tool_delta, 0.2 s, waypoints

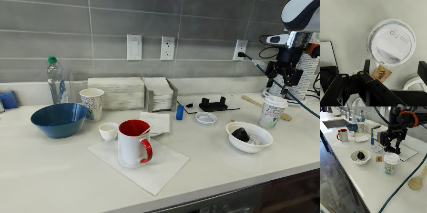R 484 227 692, -1 100 0, 19 0 -98, 71. Camera 395, 3 44 90, 100 -8 0

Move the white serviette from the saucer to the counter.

R420512488508501503460
